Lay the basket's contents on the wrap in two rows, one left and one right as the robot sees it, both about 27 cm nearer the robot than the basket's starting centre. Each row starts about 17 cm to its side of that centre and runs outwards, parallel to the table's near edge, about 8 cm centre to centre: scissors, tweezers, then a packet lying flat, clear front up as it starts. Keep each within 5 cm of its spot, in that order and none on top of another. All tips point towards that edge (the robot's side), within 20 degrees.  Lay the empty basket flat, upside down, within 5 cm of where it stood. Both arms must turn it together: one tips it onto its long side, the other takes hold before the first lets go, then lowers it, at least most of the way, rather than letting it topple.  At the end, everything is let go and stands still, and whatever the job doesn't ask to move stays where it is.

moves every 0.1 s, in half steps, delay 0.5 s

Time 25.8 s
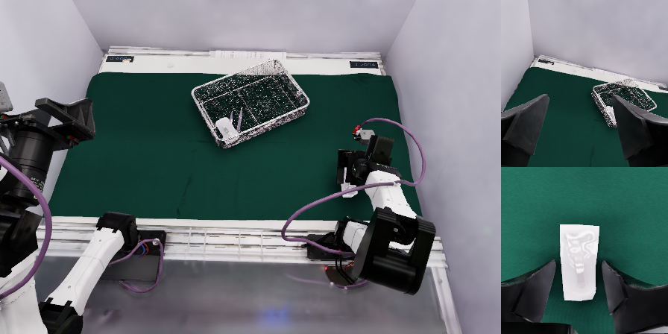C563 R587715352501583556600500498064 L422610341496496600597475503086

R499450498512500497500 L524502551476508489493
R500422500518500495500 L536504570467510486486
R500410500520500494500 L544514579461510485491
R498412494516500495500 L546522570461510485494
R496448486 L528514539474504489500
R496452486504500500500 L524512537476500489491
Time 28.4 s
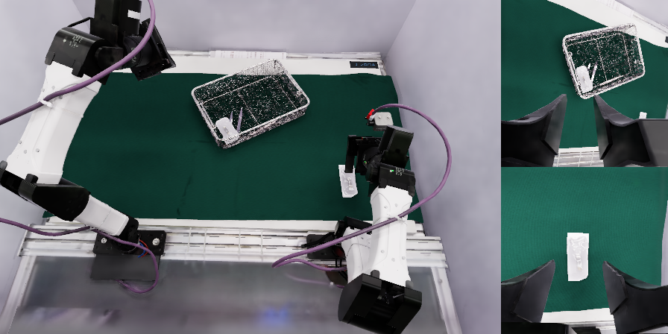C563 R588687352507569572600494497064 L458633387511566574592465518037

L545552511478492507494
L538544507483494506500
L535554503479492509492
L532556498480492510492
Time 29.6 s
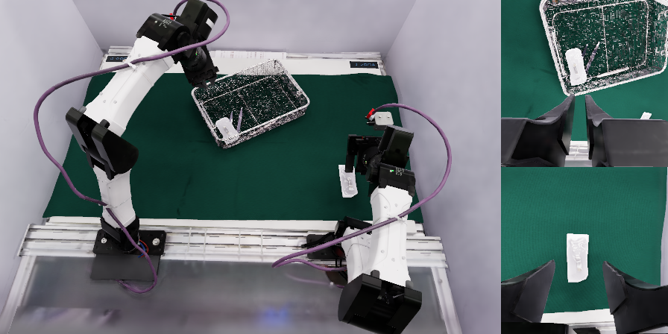C563 R588687352507569572600493497064 L480659397504586551593478530014

L517554486485492514500
L515554486486494516500
L505536485490494514500
L497524485492496513500
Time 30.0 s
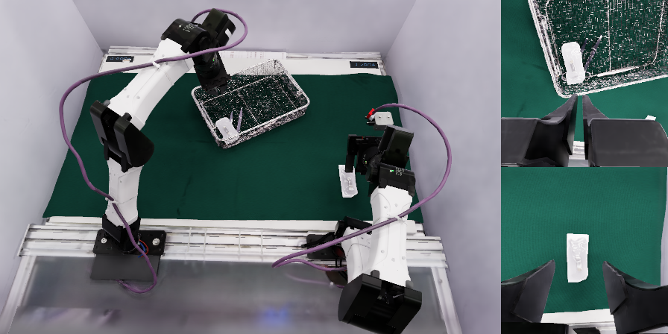C563 R588687352507569572600493497064 L486669398501590543593484533006

L494518487493496512500
L491518487493496512500
L491522487493498514500
L493524485493498514500
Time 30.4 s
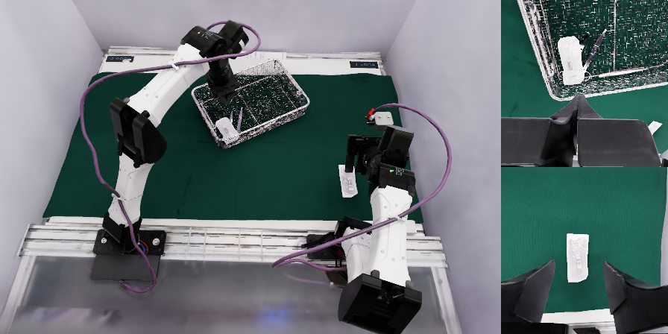C563 R588687352507569572600493497064 L491678397496593537593490536000

L493520485494498513500
L493518485493498512500
L491516487493498512500
L491514487496498512500
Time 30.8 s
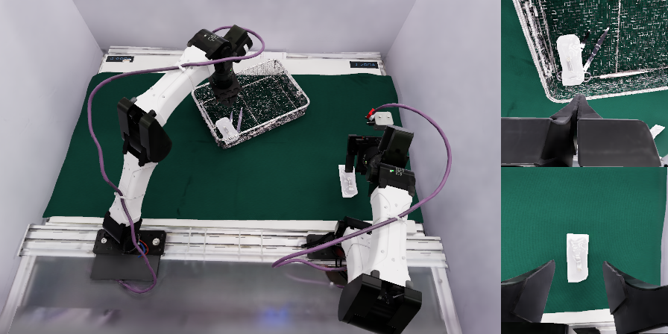C563 R588687352507569572600493497064 L492682397494594534593492537000

L489510486496498512500
L489502486497498509500
L489500486497500509500
L489500486497500509500
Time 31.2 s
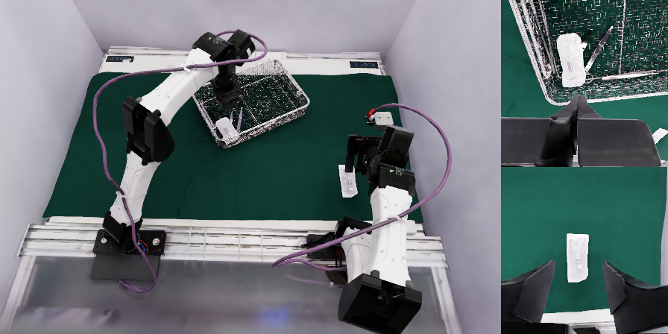C563 R588687352507569572600493497064 L492685397492595532593495537000

L489500486497500509500
L490500488498500508500
L493500490499500506500
L495500496
L496500498
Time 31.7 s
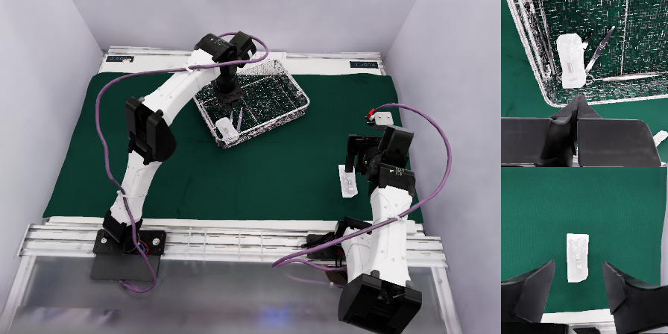C563 R588687352507569572600493497064 L492686397491595531593496538000

hold
hold
hold
L493522500499498503500
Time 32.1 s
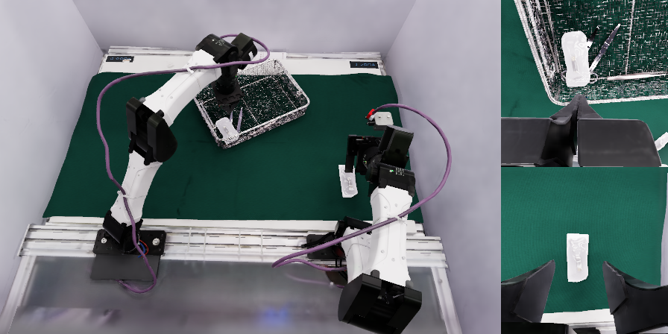C563 R588687352507569572600493497064 L491686395488595530593500537000

L487544499497500507500
L483566499498500508500
L484564505503500505500
L487556513507500503500
L489544519510500501500
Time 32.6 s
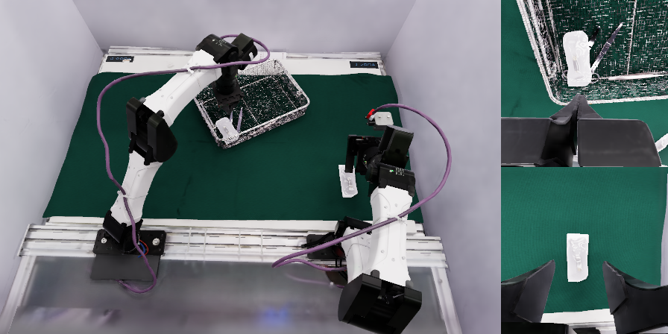C563 R588687352507569572600493497064 L491687395487595529593501538000

L491530523509500499500
L488528518506500501500
L490522514503500501500
L490524511499500503500
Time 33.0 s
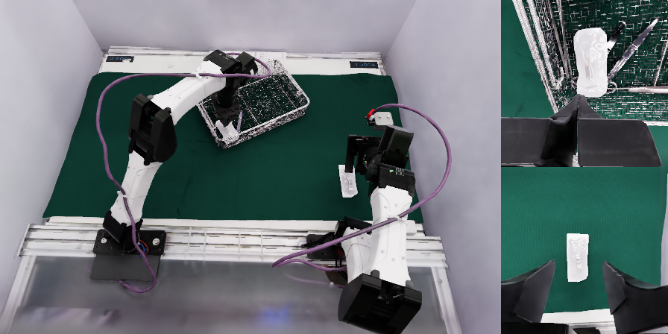C563 R588687352507569572600493497064 L487701391478595521592513537000

L489526509
L491532508497500502500
L504528514498502501500
L516524518502504499500
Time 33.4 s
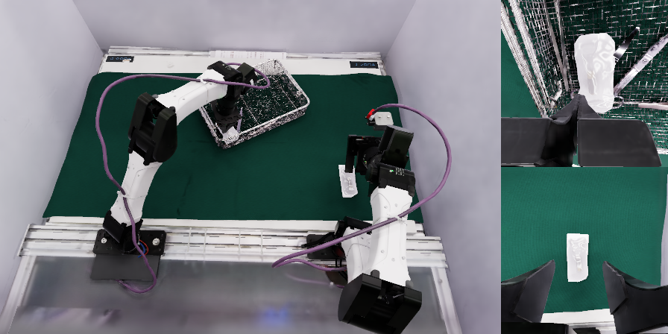C563 R588687352507569572600493497064 L486709392476595521592515537000

L530518524505506497500
L540506532508506495500
L548498533511506491500
L552500528511508491500
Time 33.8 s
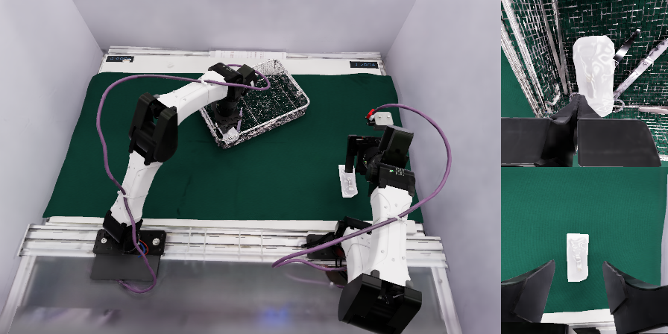C563 R588687352507569572600493497064 L486710392476595521591515537000

L541488516509508492500
L533474514511508491500
L522444512514506489500
L513418513517504486500
